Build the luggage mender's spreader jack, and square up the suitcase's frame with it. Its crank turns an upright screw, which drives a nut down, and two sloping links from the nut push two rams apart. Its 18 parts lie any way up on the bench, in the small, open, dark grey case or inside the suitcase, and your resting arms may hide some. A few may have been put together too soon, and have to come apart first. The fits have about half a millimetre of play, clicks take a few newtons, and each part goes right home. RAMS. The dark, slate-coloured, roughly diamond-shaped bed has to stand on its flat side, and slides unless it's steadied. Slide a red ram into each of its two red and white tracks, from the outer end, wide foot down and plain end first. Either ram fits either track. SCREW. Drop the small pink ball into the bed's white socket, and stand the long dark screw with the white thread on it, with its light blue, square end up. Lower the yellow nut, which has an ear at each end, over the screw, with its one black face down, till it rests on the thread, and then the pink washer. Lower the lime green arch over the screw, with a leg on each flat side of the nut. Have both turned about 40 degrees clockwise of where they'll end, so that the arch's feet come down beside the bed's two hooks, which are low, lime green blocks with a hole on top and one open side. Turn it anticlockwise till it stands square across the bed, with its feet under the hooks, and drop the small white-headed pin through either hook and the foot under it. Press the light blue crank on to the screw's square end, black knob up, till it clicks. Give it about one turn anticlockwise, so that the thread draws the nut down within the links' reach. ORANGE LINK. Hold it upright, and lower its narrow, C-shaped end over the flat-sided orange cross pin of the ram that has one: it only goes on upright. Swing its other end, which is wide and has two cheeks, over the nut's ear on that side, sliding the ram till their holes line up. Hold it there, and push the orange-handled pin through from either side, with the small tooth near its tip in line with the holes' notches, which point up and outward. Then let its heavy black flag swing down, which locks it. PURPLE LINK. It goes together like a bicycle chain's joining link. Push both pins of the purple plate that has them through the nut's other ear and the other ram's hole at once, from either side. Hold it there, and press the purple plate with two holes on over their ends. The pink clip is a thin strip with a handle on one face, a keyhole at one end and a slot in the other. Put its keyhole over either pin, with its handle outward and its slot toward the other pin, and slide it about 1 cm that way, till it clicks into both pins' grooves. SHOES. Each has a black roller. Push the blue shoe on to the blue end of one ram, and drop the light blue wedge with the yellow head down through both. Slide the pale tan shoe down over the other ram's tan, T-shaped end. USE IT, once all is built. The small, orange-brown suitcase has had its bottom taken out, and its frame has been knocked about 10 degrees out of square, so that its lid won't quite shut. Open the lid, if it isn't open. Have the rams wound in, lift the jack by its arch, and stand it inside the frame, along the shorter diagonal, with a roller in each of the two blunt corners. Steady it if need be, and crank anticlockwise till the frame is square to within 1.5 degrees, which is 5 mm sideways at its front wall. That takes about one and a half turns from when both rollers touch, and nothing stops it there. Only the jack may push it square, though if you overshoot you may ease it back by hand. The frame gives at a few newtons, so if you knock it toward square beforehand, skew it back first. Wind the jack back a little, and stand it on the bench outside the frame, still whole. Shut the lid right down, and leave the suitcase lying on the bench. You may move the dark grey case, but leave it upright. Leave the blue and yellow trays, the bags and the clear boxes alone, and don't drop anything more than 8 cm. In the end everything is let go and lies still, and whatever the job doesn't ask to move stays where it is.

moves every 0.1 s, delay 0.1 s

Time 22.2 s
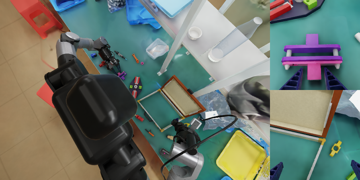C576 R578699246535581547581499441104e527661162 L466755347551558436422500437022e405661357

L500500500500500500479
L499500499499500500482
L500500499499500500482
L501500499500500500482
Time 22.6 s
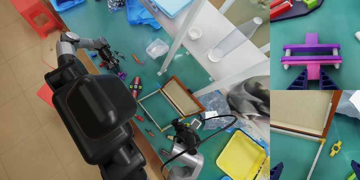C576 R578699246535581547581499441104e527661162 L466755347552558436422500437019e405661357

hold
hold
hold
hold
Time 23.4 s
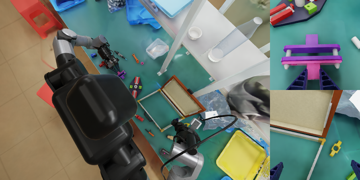C576 R578699246535581547581499441104e527661162 L465747347551558437423500437019e402655359

L501481498
L501493498
L501500499
hold
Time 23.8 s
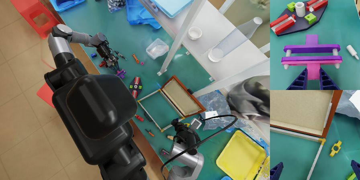C576 R578699246535581547581499441104e527661162 L465743346551558436422500437019e399650359

hold
L503501496500500499490e499503499
L506505483499501495490e496510494
L510510466499501491490e491519487
L514512454499500488490e485525480
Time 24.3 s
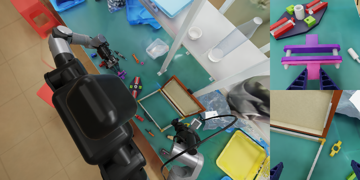C576 R578699246535581547581499441104e527661162 L468745340554554436422505438019e397654356

L519509447500498484490e480529471
L523505448502495482490e475531462
L524499455505491481490e471528453
L524493469509486482490e468523446
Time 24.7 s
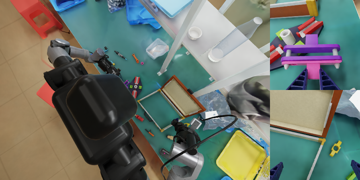C576 R578699246535581547581499441104e527661162 L477748320570541442430527434019e388665341

L518490486512482485490e467516440
L511487504515479488490e469508436
L501488521518478492490e473500436
L491489532520478497490e478494439
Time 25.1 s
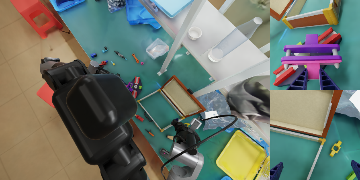C576 R578699246535581547581499441104e527661162 L482744320589536473456553427019e376670318

L481491538519479501490e483490445
L476491536517482503490e488488453
L477494529513487504490e492489465
L485496518508492503490e496493479
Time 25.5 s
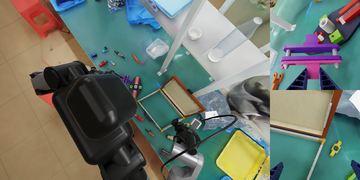C576 R578699246535581547581499441104e527661162 L474741333591542505472569433019e371667300

L493498508503496501490e499497492
L498499502
hold
hold
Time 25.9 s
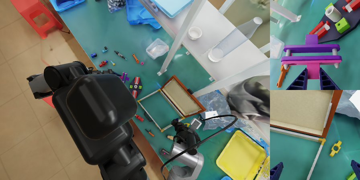C576 R578699246535581547581499441104e527661162 L472740335590542509474571434019e370665296

hold
R500500500500500500460
R500500500500500500460
R500500500500500500460
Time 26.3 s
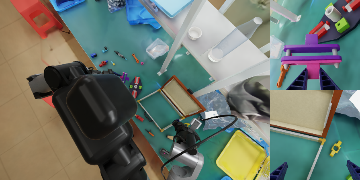C576 R578699246535581547581499441072e527661162 L472740335590542509474571434019e370665296

R500500500500500500465
R500500500500500500477
R500500500500500500490
hold
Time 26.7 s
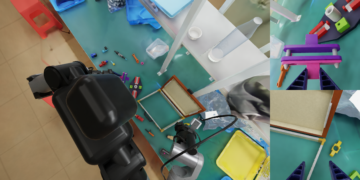C576 R578699246535581547581499441037e527661162 L472740335590542509474571434019e370665296

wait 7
R500500501e500500500
R500502503501501501500e501501501
R499504507503503502500e501503503
R499505511504505503500e502505505
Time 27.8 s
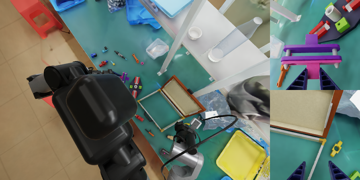C576 R578700247536580548579501439037e528661162 L472740335590542509474571434019e370665296

R498507515505506505500e504506507
R498508519506507506500e504507508
R497509522507508506500e504508509
R495510526508508507500e504509511
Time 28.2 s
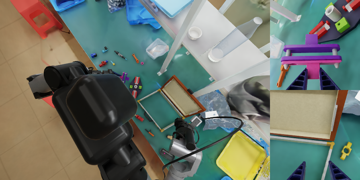C576 R578703254535579551572512432037e529664165 L472740335590542509474571434019e370665296

R493512529509509508500e504510512
R491513531509510509500e505510513
R488513534509509510500e506510515
R487513537510509510500e506510517
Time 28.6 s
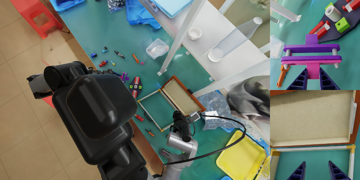C576 R574707267533576556559530425037e532668171 L472740335590542509474571434019e370665296

R484513539510510511500e506510518
R480514540509509512500e507510520
R478513542509508512500e508510521
R475513542509508513500e507509521
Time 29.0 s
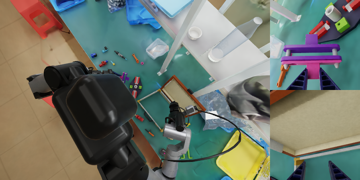C576 R567713283529573562540550423037e535672179 L472740335590542509474571434019e370665296

R471512543509508513500e507508522
R468512543509507513500e507507523
R464511542508505513500e507506523
R461511540507505513500e507505524
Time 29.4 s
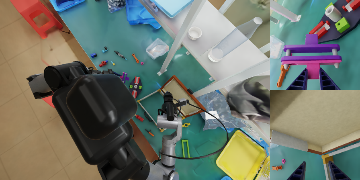C576 R555717300523569569520566427037e537675188 L472740335590542509474571434019e370665296

R458510538507504513500e507504525
R456510535506502513500e506503524
R455510532505502512500e505503524
R454510529505501512500e505502524
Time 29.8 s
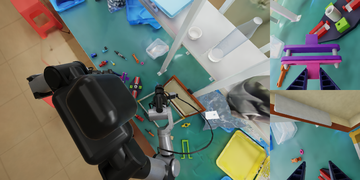C576 R538721315515566574502575433037e540676198 L472740335590542509474571434019e370665296

R451510525504500512500e505500523
R453511520503500511500e505499523
R452510517503498510500e504499522
R454511513502498510500e504498521
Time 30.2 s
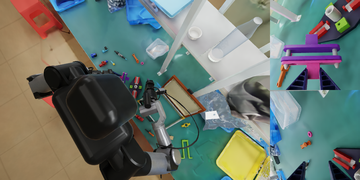C576 R519724324504563578489578438037e542676207 L472740335590542509474571434019e370665296

R456511509501498510500e503498520
R458512505500497508500e503497519
R462512503500497507500e502497518
R465511501499497507500e502497516
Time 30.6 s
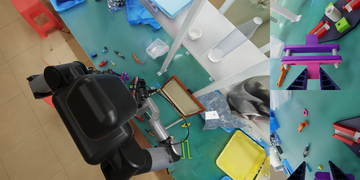C576 R502729327494562578480576438037e543675214 L472740335590542509474571434019e370665296

R468511498499497507500e502497514
R472510497499497506500e502497512
R476510495499497504500e501497511
R481508496499497503500e501497509
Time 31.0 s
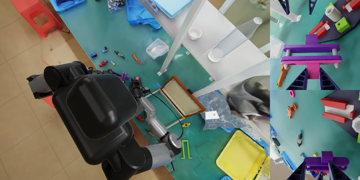C576 R491732326486562577475573437037e544674219 L472740335590542509474571434019e370665296

R484507496499497503500e501498507
R489505497e500499506
R494503498e500499504
R497502499e500500502
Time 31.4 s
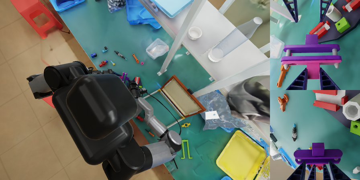C576 R486735325482562576475572435037e544673221 L472740335590542509474571434020e370665296

hold
hold
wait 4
R500503503499499501500
R500505506
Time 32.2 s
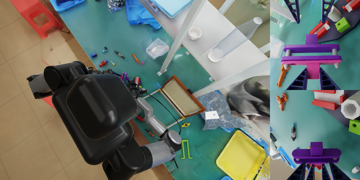C576 R485735325481562576475572435037e544673222 L472740335590542509474571434020e370665296

R501505507501499501500
R500505505
R501506505500500501500
R500505505
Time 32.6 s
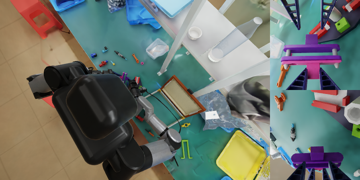C576 R486737328480562576474572435037e544673224 L472740335590542509474571434020e370665296

R501504504500499501500
R500504503
R500503503
R499502502
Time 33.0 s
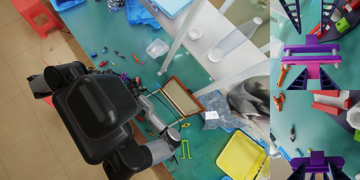C576 R486739329479561576474571435037e543673225 L472740335590542509474571434020e370665296

R500502502
R500502503
R499502503
R499503503
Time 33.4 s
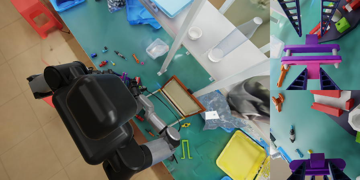C576 R486740330479561576474571435037e542674226 L472740335590542509474571434020e370665296

R499503503
R499503503
R499502503
R499502502
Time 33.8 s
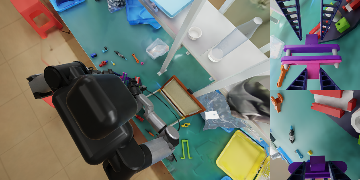C576 R486741332479561576474571435037e542674227 L472740335590542509474571434020e370665296

R499502502
R499502502
R499501501500499501464
R499501500500499501464
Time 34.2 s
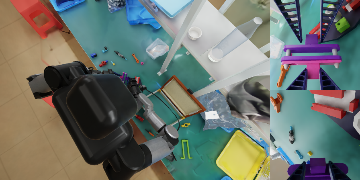C576 R485741332478561576474571435023e541674228 L472740335590542509474571434020e370665296

R501500500500500500478
R501500500500500499479
R501500500500500499479
R501500500500500500479
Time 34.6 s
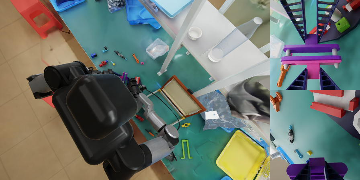C576 R485741332478561576474571435022e541674228 L472740336590542509474571434019e370665296

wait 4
L501498501
L502497503
L502495504
L502495505
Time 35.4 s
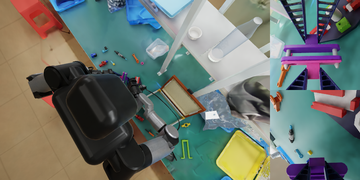C576 R485741333478561576474571435022e541674228 L472740336590543509473570434020e370665297

L503494505
R500502499 L503493506
R500502499 L503495505
L502498502
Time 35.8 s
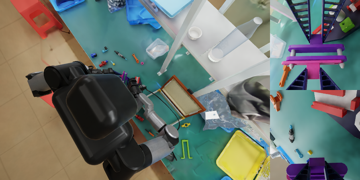C576 R485742332478561576474571435022e541674228 L473738337590542509473570434020e369664298

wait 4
L500500501
L499500501
L498500500
L497500500
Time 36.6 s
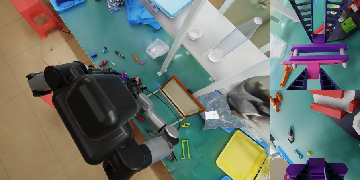C576 R485742332478561576474571435022e541674228 L473738338590542509474571434020e369664298

L496501500
L496501500
L496501501
L497501501
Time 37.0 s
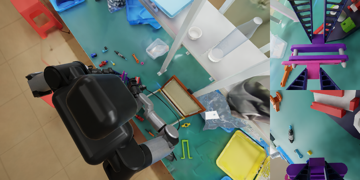C576 R485741332478561576474571435022e541674228 L472738337590542509474571434020e369664298

L498502501
L498502501
L498501501
hold
hold
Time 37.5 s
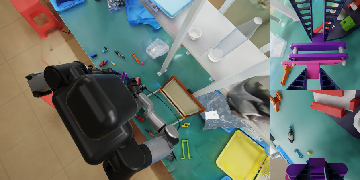C576 R485741332478561576474571435022e541674228 L472738338590542509474571434020e369664298

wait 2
L496500500
L493500502
L491498503
L491497503
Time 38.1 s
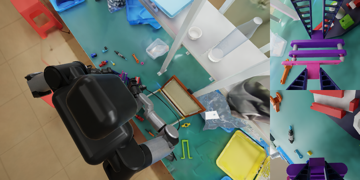C576 R485741332478561576474571435022e541674228 L470738339590542509474571434020e369663297

L492498502
L494498502
L495498502
L495498501
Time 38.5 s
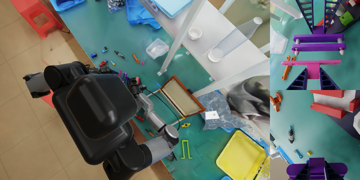C576 R485741332478561576474571435022e541674228 L467737339590542509474571434020e368662296

L496499501
L496499501
L497499501
L498499501
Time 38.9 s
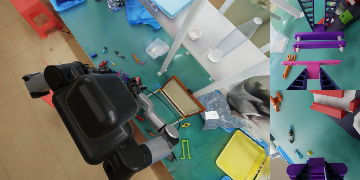C576 R485741332478561576474571435022e541674228 L465736340590542509474571434020e367661296

hold
hold
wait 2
L504492503504504500490e499499507
L514471511514515499490e496494522
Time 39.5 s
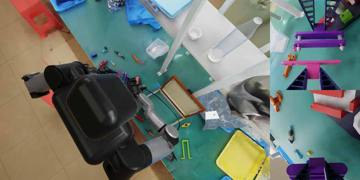C576 R485741332478561576474571435022e541674228 L465735340590542508472572436020e367659300

L528444516527528498490e495488542
L539425512537539498490e497481557
L541421496543546499490e502475564
L536429483544547501490e508471563
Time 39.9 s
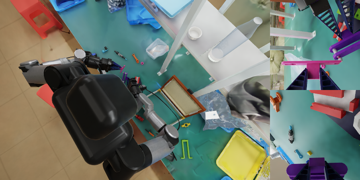C576 R485741332478561576474571435022e541674228 L478710344588545482454589497020e366652317

L526444476542543502490e512469556
L516461477534535502490e513473543
L508478484522522501490e509483525
L504491494509508500490e504493509
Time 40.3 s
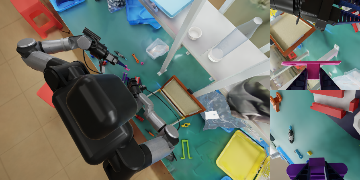C576 R485741332478561576474571435022e541674228 L485693335573560467465574558020e370643334

L501497498
hold
hold
hold
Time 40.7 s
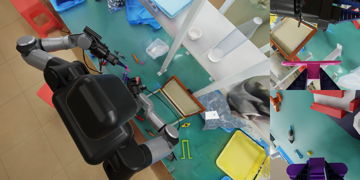C576 R485741332478561576474571435022e541674228 L486692335572561467466573560020e371642336

hold
L501502502501501500490e501502501
L503506507503502499490e503505504
L505513512506503498490e506508506
L507520517509505497490e509511509
L509527521511507497490e513514512
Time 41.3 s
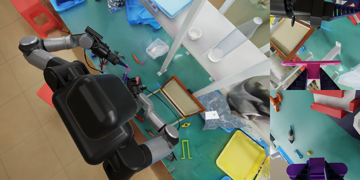C576 R485741332478561576474571435022e541674228 L487697339572562468471568567020e373645339

L509534524514508498490e516516515
L509540524516510499490e519517516
L508544523517513500490e522517517
L507548523519515501490e524515518
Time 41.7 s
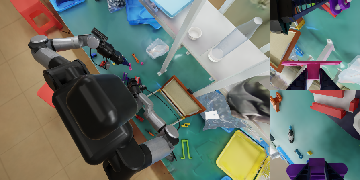C576 R485741332478561576474571435022e541674228 L491713349569567472485551585020e380651344

L504550523520516503490e526513518
L502550522520517504490e526511518
L499548522520518504490e526508517
L496545523519519505490e525506515
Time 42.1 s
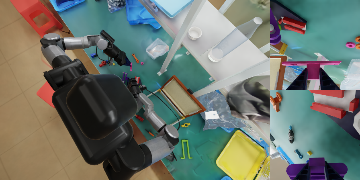C576 R485741332478561576474571435022e541674228 L492733357560577478508522597019e390655351

L494540523518518506490e524504514
L494533522516516505490e521502512
L493526519513513505490e516501509
L494519516510510504490e512500507
